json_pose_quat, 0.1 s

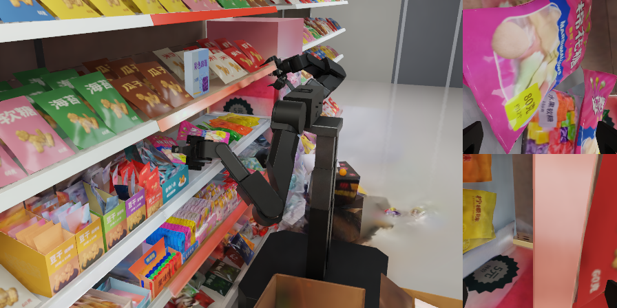R 262 -296 282, 92 0 -40, 40 3 92, 99. L 371 323 65, 76 -54 -37, 12 -44 89, 84. Camera -393 1723 644, 36 -87 -34, -92 -38 0
{"right": {"position": [0.262, -0.296, 0.282], "rotation": [0.394, 0.581, 0.601, 0.382], "gripper": 0.099}, "left": {"position": [0.371, 0.323, 0.065], "rotation": [0.456, 0.783, 0.266, 0.329], "gripper": 0.084}}

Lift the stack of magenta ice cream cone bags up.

{"left": {"position": [0.378, 0.325, 0.056], "rotation": [0.440, 0.788, 0.267, 0.338], "gripper": 0.085}}
